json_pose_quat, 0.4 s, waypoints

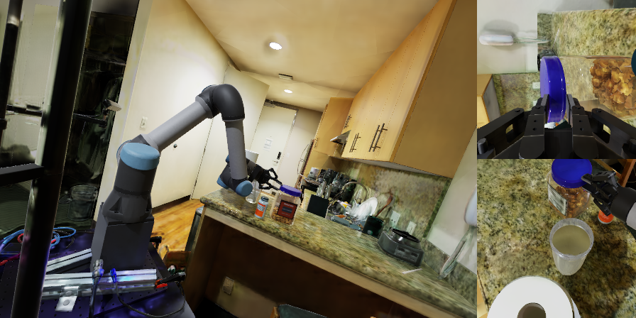R 655 -116 170, 67 -70 -26, -18 19 -97, 22. Camera -222 -683 368, 69 71 -12, 71 -64 28
{"arm": {"position": [0.655, -0.116, 0.170], "rotation": [0.225, -0.298, 0.736, -0.564], "gripper": 0.022}}

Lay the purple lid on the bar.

{"arm": {"position": [0.654, -0.119, 0.217], "rotation": [0.226, -0.301, 0.736, -0.563], "gripper": 0.000}}
